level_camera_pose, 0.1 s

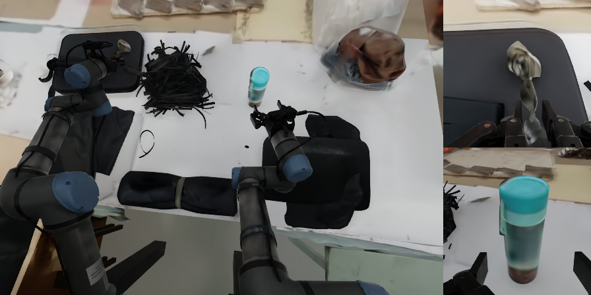R 140 694 329, -17 43 89, 98 0 19, 86. L -529 785 621, 1 65 76, 100 0 -2, 23. Camera 870, -4 97 23, 100 4 0
R535674332483543589598500519086 L368696405501565576600500498023

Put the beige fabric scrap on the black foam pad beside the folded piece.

R535674332482543589598500519087 L367699401502565576600500498000
